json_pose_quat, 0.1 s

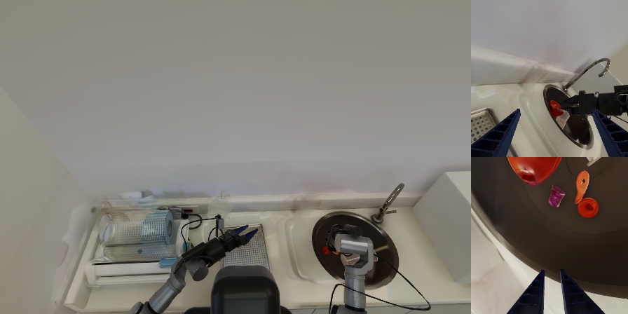R 464 -446 40, 53 -6 -85, -76 41 -50, 21. L 437 -66 196, 57 -82 -2, -58 -42 70, 89. Camera -86 -21 1191, 69 1 -72, -2 -100 -3
{"right": {"position": [0.464, -0.446, 0.040], "rotation": [0.214, -0.513, 0.812, -0.175], "gripper": 0.021}, "left": {"position": [0.437, -0.066, 0.196], "rotation": [0.535, 0.712, -0.067, 0.449], "gripper": 0.089}}

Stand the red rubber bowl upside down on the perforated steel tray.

{"right": {"position": [0.460, -0.473, 0.028], "rotation": [0.197, -0.480, 0.839, -0.166], "gripper": 0.024}, "left": {"rotation": [0.535, 0.713, -0.068, 0.449], "gripper": 0.088}}
